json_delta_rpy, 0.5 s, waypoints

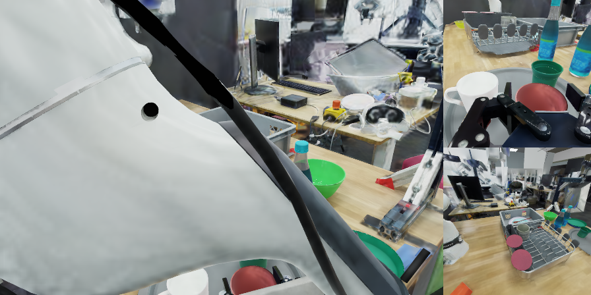R 464 -246 106, 40 89 -22, 92 -40 3, 82. Camera 236 -520 515, 51 75 -42, 81 -58 -6

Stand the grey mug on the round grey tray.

{"arm": {"position": {"x": 20.9, "y": 83.3, "z": 37.1}, "rotation": {"roll": -6.3, "pitch": 1.2, "yaw": 12.7}, "grip": 0.87}}
